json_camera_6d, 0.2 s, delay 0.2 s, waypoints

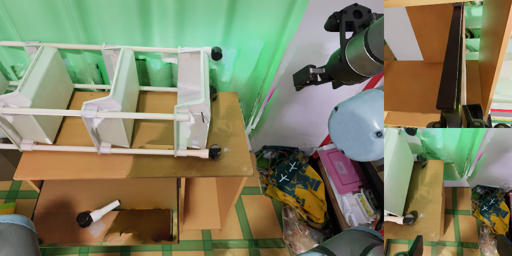R 289 -98 636, -8 17 98, 99 -6 9, 88. L -501 378 881, 57 -52 64, 14 -70 -69, 21. Camera 847, 4 -60 -80
{"right": {"position": [0.289, -0.098, 0.636], "rotation": [-0.068, -0.985, 0.161, 0.995, -0.055, 0.086], "gripper": 0.088}, "left": {"position": [-0.501, 0.378, 0.881], "rotation": [-0.810, -0.487, 0.326, 0.145, -0.705, -0.694], "gripper": 0.021}}

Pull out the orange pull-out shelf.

{"right": {"position": [0.289, -0.098, 0.636], "rotation": [-0.068, -0.985, 0.161, 0.995, -0.055, 0.086], "gripper": 0.088}, "left": {"position": [-0.501, 0.380, 0.879], "rotation": [-0.808, -0.489, 0.327, 0.143, -0.702, -0.698], "gripper": 0.054}}
